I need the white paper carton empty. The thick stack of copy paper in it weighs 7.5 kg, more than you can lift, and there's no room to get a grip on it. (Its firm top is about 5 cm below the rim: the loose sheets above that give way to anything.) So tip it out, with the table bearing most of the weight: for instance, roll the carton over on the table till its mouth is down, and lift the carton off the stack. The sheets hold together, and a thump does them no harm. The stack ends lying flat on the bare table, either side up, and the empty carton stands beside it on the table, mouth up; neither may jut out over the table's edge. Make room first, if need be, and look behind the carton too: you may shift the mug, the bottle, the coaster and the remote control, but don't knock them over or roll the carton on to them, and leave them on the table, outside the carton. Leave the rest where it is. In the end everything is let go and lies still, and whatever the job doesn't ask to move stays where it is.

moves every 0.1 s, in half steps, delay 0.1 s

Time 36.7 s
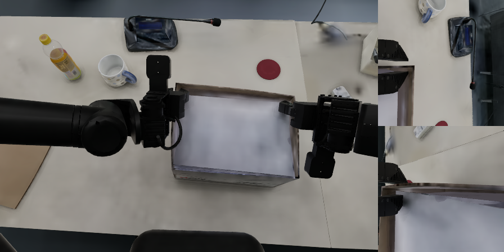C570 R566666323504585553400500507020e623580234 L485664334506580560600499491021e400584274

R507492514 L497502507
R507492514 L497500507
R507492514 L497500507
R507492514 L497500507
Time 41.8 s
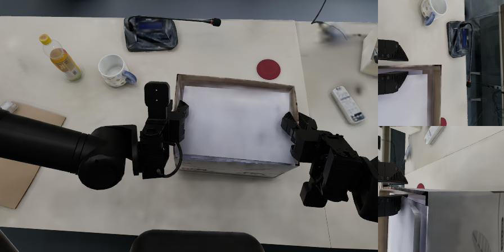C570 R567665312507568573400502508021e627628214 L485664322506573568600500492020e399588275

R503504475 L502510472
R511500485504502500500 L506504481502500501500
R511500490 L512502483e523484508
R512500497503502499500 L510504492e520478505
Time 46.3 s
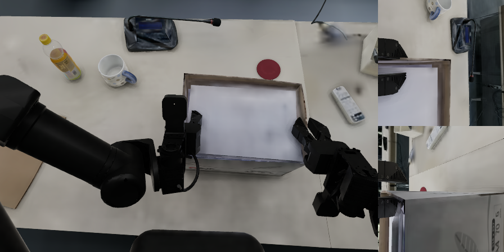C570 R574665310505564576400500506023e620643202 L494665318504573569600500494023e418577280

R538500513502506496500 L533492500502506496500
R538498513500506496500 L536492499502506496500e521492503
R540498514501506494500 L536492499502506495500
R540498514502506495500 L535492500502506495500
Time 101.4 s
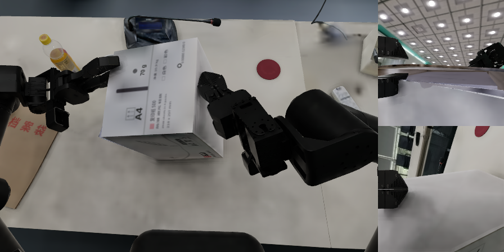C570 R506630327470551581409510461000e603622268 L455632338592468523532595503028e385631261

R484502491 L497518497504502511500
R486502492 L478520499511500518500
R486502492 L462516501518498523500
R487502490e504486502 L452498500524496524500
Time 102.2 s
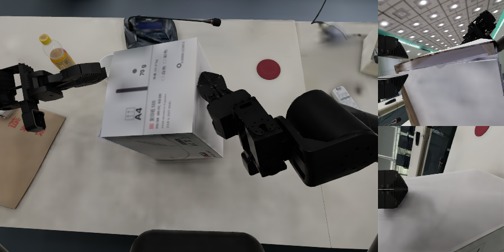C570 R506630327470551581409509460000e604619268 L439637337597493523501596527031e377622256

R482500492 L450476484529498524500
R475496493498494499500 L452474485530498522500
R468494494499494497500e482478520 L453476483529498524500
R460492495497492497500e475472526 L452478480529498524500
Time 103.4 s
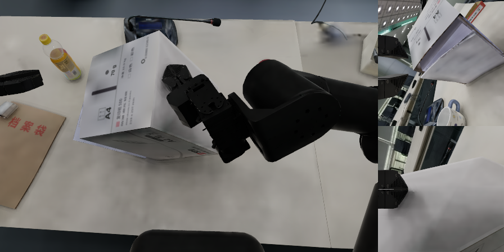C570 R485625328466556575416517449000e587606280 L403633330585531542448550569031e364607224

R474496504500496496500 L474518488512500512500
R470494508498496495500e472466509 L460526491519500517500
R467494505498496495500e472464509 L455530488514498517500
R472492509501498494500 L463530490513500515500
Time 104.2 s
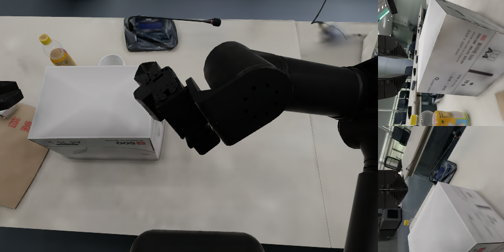C570 R470624329464560571420520443000e573598285 L383644327574540555435517574031e363602211

R473498506e471470502 L468526492510500511500
R485498504 L483516494506500507500
R485500504500500496500 L489512495503500503500
R480500504 L494506499505502502500
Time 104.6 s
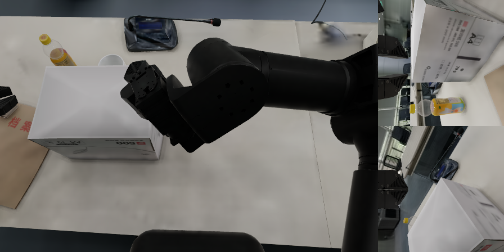C570 R465624330466561571421522443000e568594285 L376649326570542558433507574031e363600209

R479500504 L492508499503500503500
R487500505499500497500 L496504498
R489500504e486478498 L503498497
R489498504502502496500e488476497 L507498499
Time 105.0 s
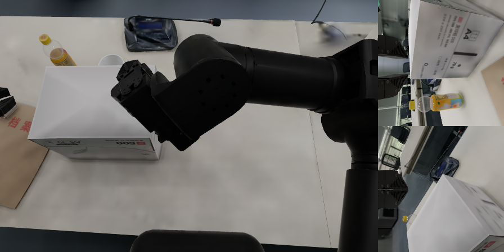C570 R461624330466562571422523442000e564592286 L374650326568542560433504574031e363600208

R489500504 L507498499
R492500503 L507498499
R496500505 L507496499
R496498505 L507496499
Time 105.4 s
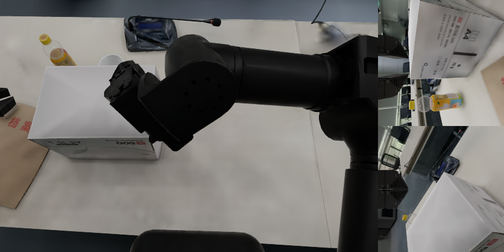C570 R459624330467562571422524443000e561589285 L374650326568542560433504574031e363600208

R498498504 L506498501
Re499488497
R503498503e501488498
R505498504
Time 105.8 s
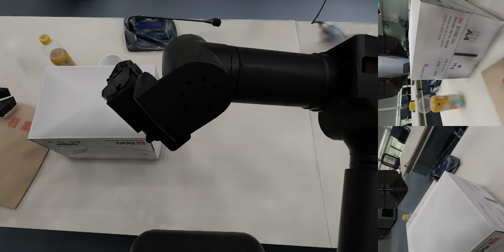C570 R458624330467562571422524443000e561588285 L375650326569542559433504574031e363600208

R504500502
hold
hold
hold
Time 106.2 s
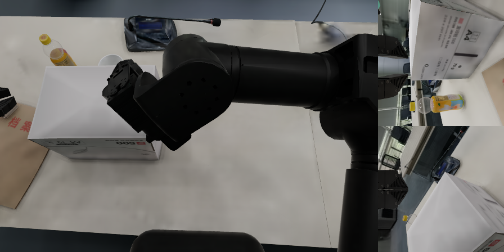C570 R459624330468562571422525443000e561588285 L375650326569542559433504574031e363600208

hold
R505512498499496502500 L500506500502500501469
R512522497497494503500 L501514498502500501469
R527544494496490505500 L500532496500498500478
R532556492496484509500 L501542494
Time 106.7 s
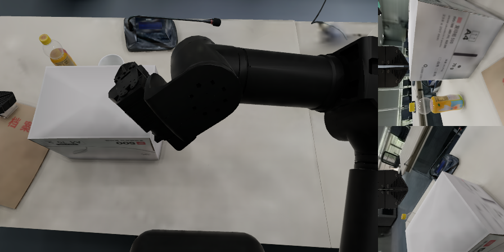C570 R460627330464562570423523440000e565590285 L375652326569541560433503574002e363601208

R530552492497486507500 L501538494497496501500
R532552492497488507500 L502536495
R532556488496484509500 L503538493500496500500
R539564491494484508500 L501544492
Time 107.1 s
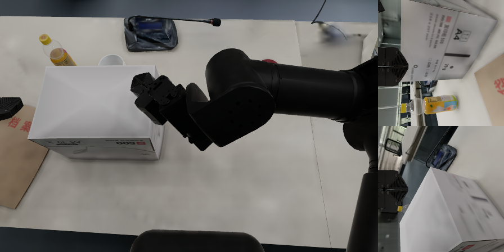C570 R466638328453561564429517431000e577600284 L376659326567542561432503573000e363601209

R537564490494484508500 L503540493
R539564491494484508500 L504538495500496500500
R540564490494484508500 L504536495
R540564490495486511500 L510534493
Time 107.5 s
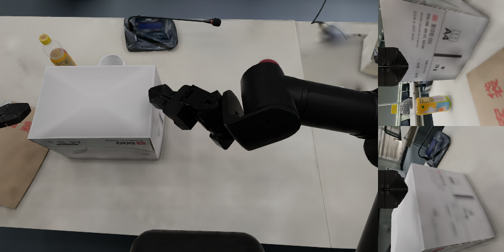C570 R473650326441560554438510422000e591609278 L377667325566541563430503572000e363602209

R538564489495486511500 L510530498
R536566488494486508500 L511530496
R528570491495486506500 L514530498
R519576491495486506500 L519532497
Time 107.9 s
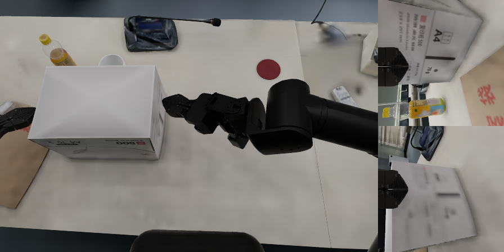C570 R479660324432556546446504416000e601616270 L379672324566541563430504571000e363603210

R514552493496492505500 L514522498
R496546498 L512522497
R478544501 L516524498
R480538495 L514520498
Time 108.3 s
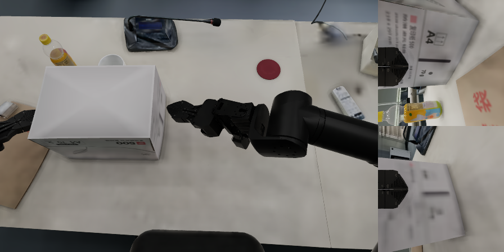C570 R480672324427554541452501412000e604622267 L382677324566541563430503571000e363604211

R481530498 L512518499
R479528504 L511518500
R479530497 L512518497
R484524497 L508512497
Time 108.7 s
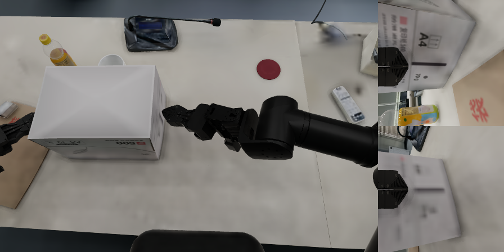C570 R476678323427555541452500412000e601625268 L385680324566541563430504571000e363605212

R487518501 L505510498
R487510499 L511508500
R487504499 L516504498
R486500498499498502500 L519502497
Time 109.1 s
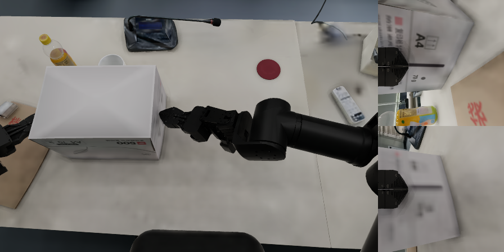C570 R474681323427555541452501413000e598627269 L386682324565542563429503571000e363606212

R485500493 L517502497
R483496490 L524502495499506497500
R480494486 L528502495500506496500
R481494485 L531500494500508496500
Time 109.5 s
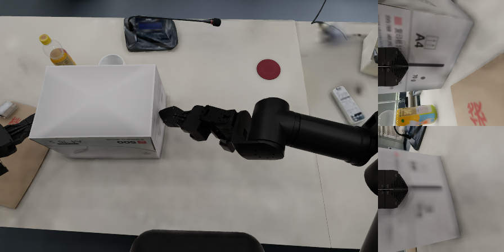C570 R474681324427555541451501413000e598627270 L386682324564542564428503570000e363605212

R481494485498494504500 L529502493499508497500
R481494485498494504500 L528502495499508497500
R481494485498494504500 L528500495499508497500
R481494485 L529500493499508497500
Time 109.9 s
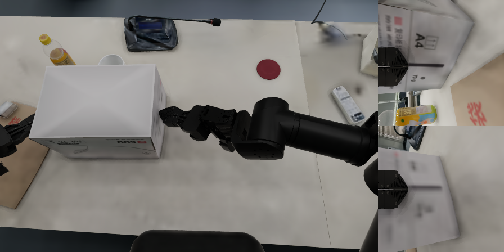C570 R474681324427555541451501413000e598627270 L386682324564542564428503570000e363605212

R481494485 L529502493502508496500
R481492485 L529502493502508496500
R481492485 L530502496499506497500e500496509
R482494485 L530500496499506497500
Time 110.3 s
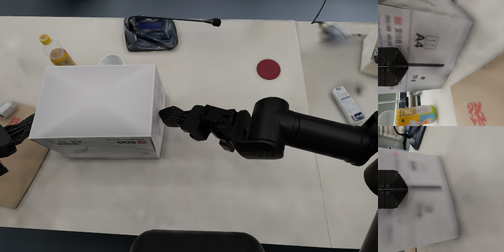C570 R473681324427555541451501413000e598627270 L386682324564542564428503570000e363605212

R482494485 L531500494499508497500
R482492485 L529500493500508496500
R482492485 L529500493500508496500
R481494485 L529500493500508496500
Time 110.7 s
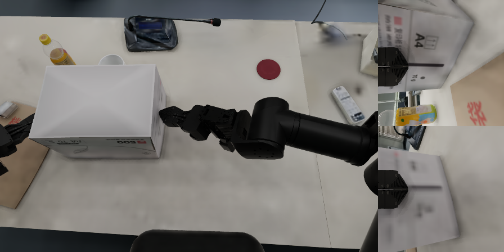C570 R473681324427555541451501413000e598627270 L386682324564542564428503570000e363604212

R482494485 L529500493500508496500
R482492487 L534500498500508496500
R483492488 L539502500500508496500
R483486490 L537494501502508496500
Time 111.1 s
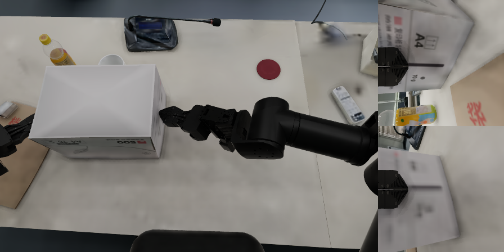C570 R473681324427555541452500413000e598627270 L386682324564542564428503570000e363604212

R481480489 L538488499502508496500
R481464489 L536474499502508496500
R481450489502496505500 L534458498502508496500
R479428493504496506500 L535438500502510495500
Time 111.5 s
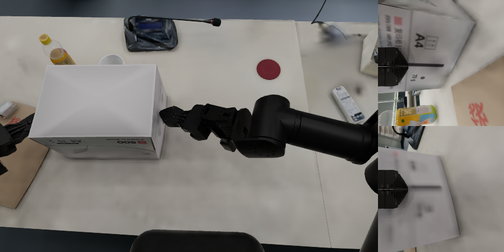C570 R474680324428556540452500413000e598625270 L387680324564543564428504569000e363603211

R478416490502494505500 L538426499502510495500
R477408492502494505500 L538420499504510495500
R479406493502496505500 L540420498504510495500
R478408490502496505500 L538420498502510496500
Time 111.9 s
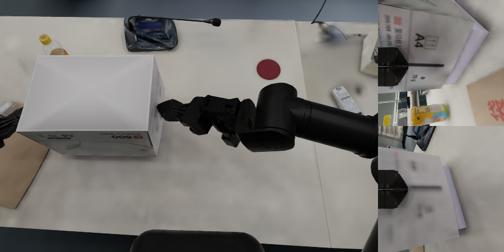C570 R474667324427556540452500412000e598620272 L387668325564543564428504570000e364599207

R479408493504496506500 L538418498503510497500
R479410493504496506500 L538416499504510495500e508468488
R480410491502496505500 L537420497502510495500e506468492
R478410490502496505500 L536426494502510496500
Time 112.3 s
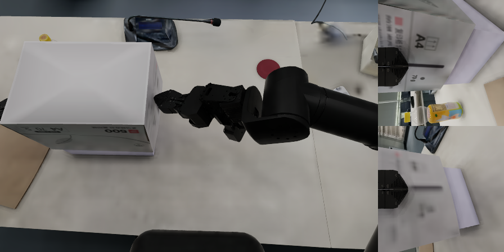C570 R474653324428556540451499413000e598613273 L387653325564542564429503570000e365594204

R479410493503496508500e489478510 L535426496502508496500
R480412491504496511500e493484506 L535422496502508496500
R480414491503498512500 L535418496502510496500
R482424492501498513500 L533426495504510495500
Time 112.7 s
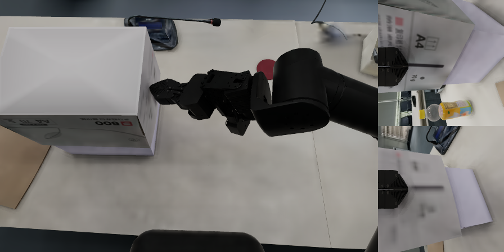C570 R474641324426554541451499413000e598609274 L387642325564543564428504569000e366590201

R484430493501498513500 L529432498504508495500
R483448490500498511500 L529450498502508496500
R483460490500498509500 L529462498502508496500e504486502
R483474488501496507500 L530480496502508495500e504488502
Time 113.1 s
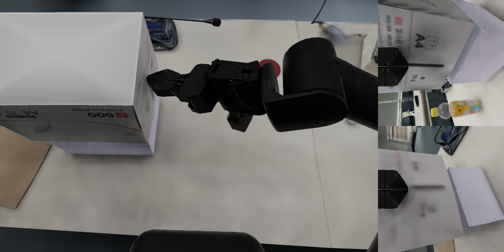C570 R474630325424550542450497414000e598606274 L387630325564543564428503570000e367587200

R483480488501496507500 L529490493502508495500
R482484485500496504500 L529494493500508496500
R484488486498496504500 L529494493500508496500
R484488486500494504500 L528492495502508496500
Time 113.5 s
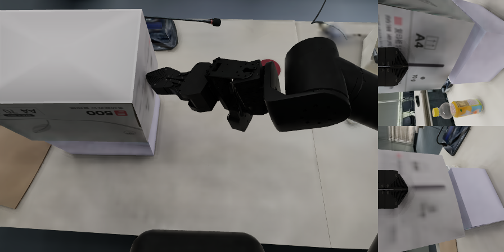C570 R474628325424549543449496414000e599606273 L387629325564543564428503570000e367586200

R484488486500494504500 L528492495502508496500
R484488486 L528492495502508496500
R482490485 L528492495502508496500
R482490485 L528492495502508496500
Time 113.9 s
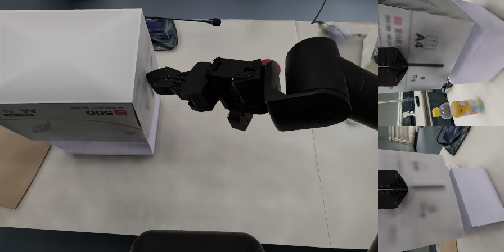C570 R474628325424549542450497414000e599606273 L387629325564543564428503570000e367585200

R484490486 L528492495502508496500
R484490486 L528492495502508496500
R482490485 L528492495502508496500
R482488485 L528492495502508496500
R482482485498498505500 L531486494499508493500
R481476485494498508500 L533480495496506489500
R479462484488502517500 L536466499490502484500
R476452485485504524500 L538458498485498480500
R478454486479506528500 L541450501483496475500
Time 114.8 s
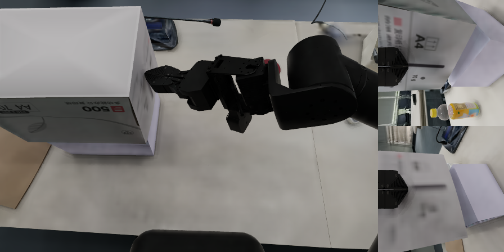C570 R473625325422546543447489416000e599606273 L387626325563544564426512566000e368584201

R479458484476508529500 L541452501478496470500
R479468484476506529500 L541460501479496469500
R479480479474504528500 L539466500479494469500
R480492476473502525500 L535476496477492468500
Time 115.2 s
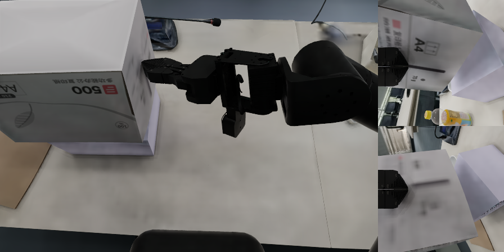C570 R473618326418538544444466425000e602610271 L387620325564544563423534554000e368582206

R480496476474502523500 L533478495479492469500
R480502476475500522500 L530480496479492469500
R481502474473500521500 L530480496477492468500
R483498475474500519500 L530480496477492468500
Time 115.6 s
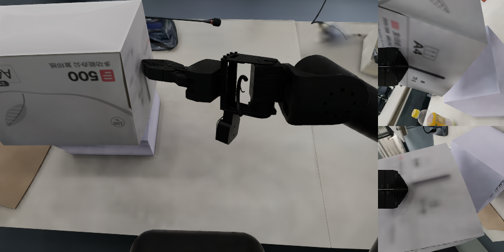C570 R472617326416533543446444437000e603615269 L387619324563544564425555536000e368580210

R484498473475502517500 L530480496478492466500
R485496476476502515500 L531480494478492466500
R484496473476500515500 L529482493477490468500e515470529
R487494475476500515500 L535482491477490468500e516466527
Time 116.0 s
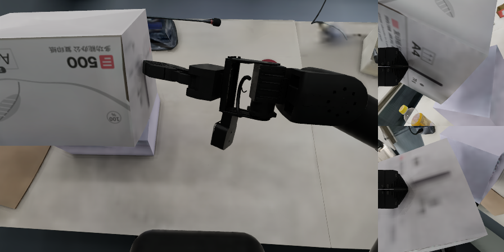C570 R473618326415531543449429452000e604619267 L386619324564543564434573517000e370576216

R491496472476500513500 L537486490475490469500
R495494472476500513500 L543488489473490468500
R498492471476500515500 L544486489475490467500
R502494472476500515500 L550490487475490467500
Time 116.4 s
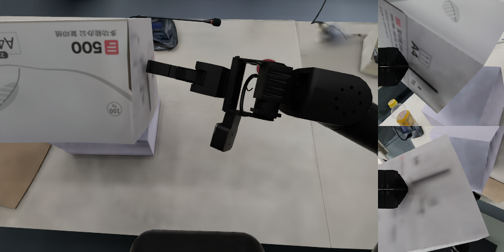C570 R475618326415531542454417468000e606621265 L388618324563543564447585495000e374569221

R502494472476500513500 L550492486473490468500
R506494472476500513500 L555492485473490468500
R507494470476498513500 L555494485473490468500
R510494474476498513500 L560496483472490470500
